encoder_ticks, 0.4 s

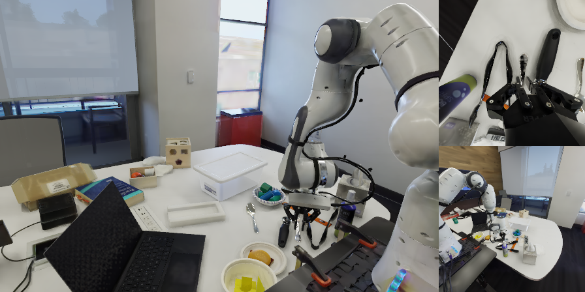R joints -23 49 0 -134 10 183 15, 400 -195 20, -1 0 -100, 76 65 -1, 23. Camera -93 583 650, 74 -57 -34, -60 -80 4
1783,2601,2043,528,2164,4127,2218,23

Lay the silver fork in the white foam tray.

1774,2606,2048,534,2162,4129,2215,0
